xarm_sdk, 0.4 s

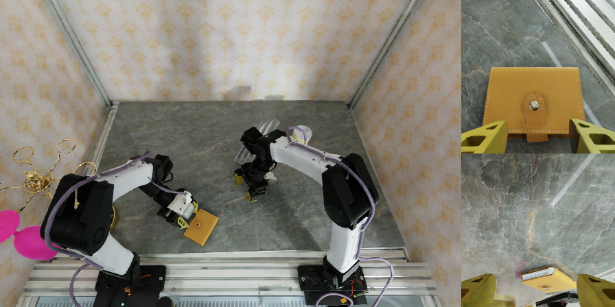R 261 -37 65, -22 37 -90, -88 -48 2, 57. L 166 135 58, -35 -63 -69, -88 48 1, 41. Camera -100 21 829, 56 -2 -83, 0 -100 2
right.set_servo_cartesian([261.3, -37.0, 65.4, 178.7, 25.5, -61.8])
right.set_gripper_position(520)
left.set_servo_cartesian([165.7, 135.5, 58.5, 179.2, -46.3, -117.8])
left.set_gripper_position(372)

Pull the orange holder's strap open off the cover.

right.set_gripper_position(515)
left.set_servo_cartesian([163.9, 128.9, 48.2, 179.3, -46.1, -117.9])
left.set_gripper_position(291)
